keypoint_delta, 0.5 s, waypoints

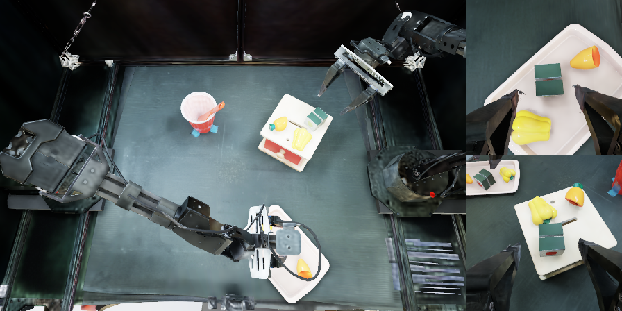R 242 590 359, -63 56 -53, -63 1 77, 63. L 113 704 33, 68 73 2, -1 3 -100, 62. Camera 778, -1 94 35, 100 1 0

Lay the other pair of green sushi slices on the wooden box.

R508473508503504499497502506 L491467498502497494501498503
